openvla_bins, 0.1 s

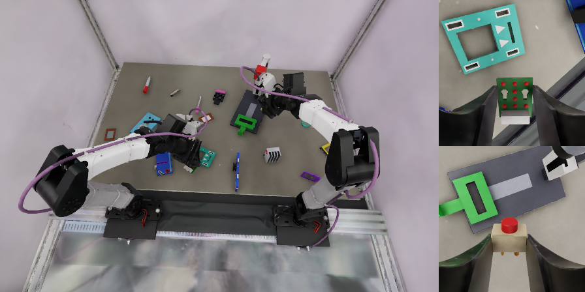R 193 -157 928, -42 -20 88, 69 -71 17, 38. L -97 56 878, 54 20 81, 75 33 -58, 44. Camera 869, 2 -49 -87

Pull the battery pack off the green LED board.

136 135 130 120 133 131 69 127 133 130 131 123 137 88
